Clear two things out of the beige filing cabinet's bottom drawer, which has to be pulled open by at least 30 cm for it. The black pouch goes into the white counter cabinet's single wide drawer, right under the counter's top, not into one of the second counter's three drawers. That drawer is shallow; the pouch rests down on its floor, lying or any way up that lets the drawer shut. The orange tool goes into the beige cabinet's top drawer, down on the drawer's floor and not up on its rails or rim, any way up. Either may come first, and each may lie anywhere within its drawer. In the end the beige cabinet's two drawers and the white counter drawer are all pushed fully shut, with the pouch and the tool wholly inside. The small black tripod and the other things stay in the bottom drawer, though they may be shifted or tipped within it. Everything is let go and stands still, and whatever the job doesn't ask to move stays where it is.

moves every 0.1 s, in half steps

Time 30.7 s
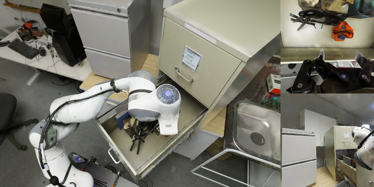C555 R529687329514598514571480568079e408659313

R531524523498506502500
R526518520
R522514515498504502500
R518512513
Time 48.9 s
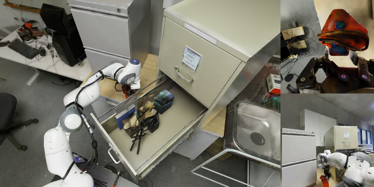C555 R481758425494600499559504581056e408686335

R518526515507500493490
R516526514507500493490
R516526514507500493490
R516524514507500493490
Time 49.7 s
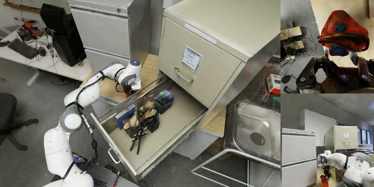C555 R483759427495600503559501581056e408686335

R502516502
R500514502
R500514500
R500514500
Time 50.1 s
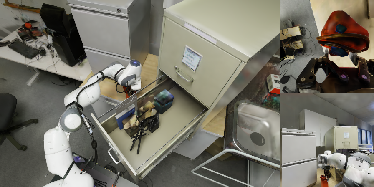C555 R483760427495600503558500581055e407686335

R500514500
R500514500
R500514500
R500506500498500500518
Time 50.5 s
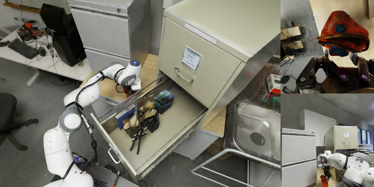C555 R483760427496600503558500581055e407686335

R500500498500500502518
R505476497498500500518
R509452493498500498512
R508416475502496486500
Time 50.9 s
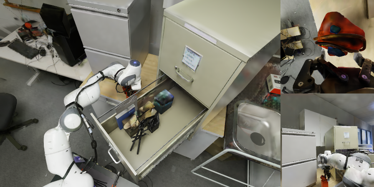C555 R484759428497600504558499581074e406686334

R504392456503492476500
R487388436506488469500
R471398417509484463500
R447420414512480469500
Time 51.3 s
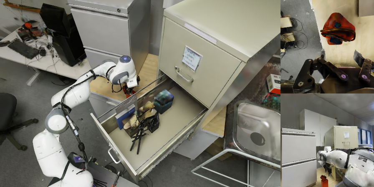C555 R484743424514598510552484584074e392680329

R429442413513478476500
R430460422510480483500
R424474433511478491500
R419482444511478495500
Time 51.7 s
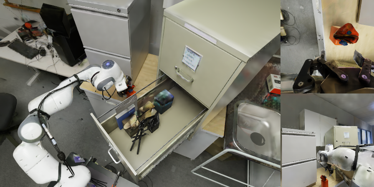C555 R472735417525595520540471587074e373674317

R415486456512478498500
R411504470516480498500
R410524479521484497500
R413538484521488495500
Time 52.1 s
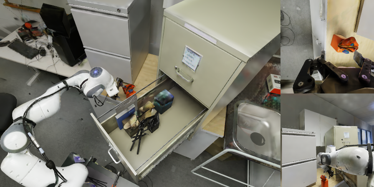C555 R459736415526591531531462587074e362671306

R421554485521494493500
R431562488522498489500
R440568494522500487500
R450576497520502485500
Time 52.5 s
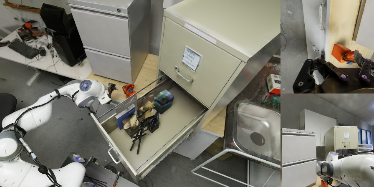C555 R447745415530585543528449581074e353673297

R456580500518504484500
R457580504518506484500
R458580508518508484464
R458578510519508482464
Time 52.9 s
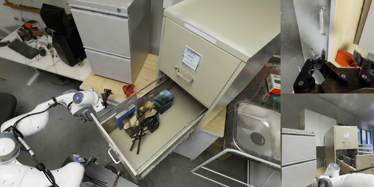C555 R440757416538578551527438574066e346680295

R460578513521508483467
R460578515521508483476
R457580518520506485485
R456578526520506485493
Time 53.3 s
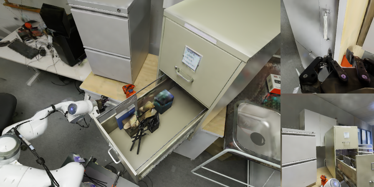C555 R433770415546568556526429565038e340690294

R455574532520504485500
R459566535518504486500
R465556535516504486500
R471546536514504490500
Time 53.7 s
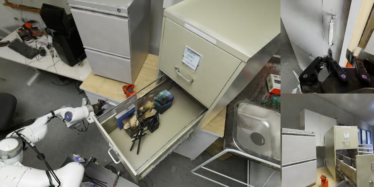C555 R428780416552561560523422559038e336702294

R475536535513502494500
R479530533510502497500
R481524532510502497500
R482522530508502499500
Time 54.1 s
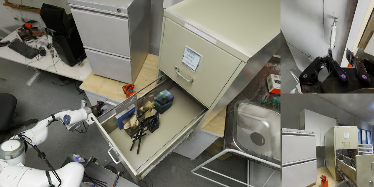C555 R426784417556555562520419555038e334711294

R482522528508502501500
R484522528508502501500
R486522528506500501500
R486520528506500503500
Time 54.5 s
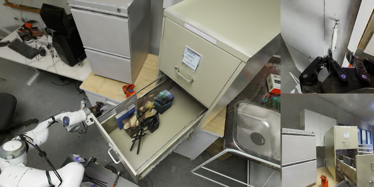C555 R424787417558552563519417552038e334714294

R488516527
R490510525
R491508523
R491506523
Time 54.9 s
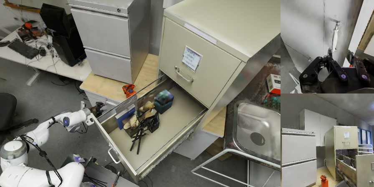C555 R424788419558551563519416551038e334716295

R493506519
R496504514
R497502506
hold
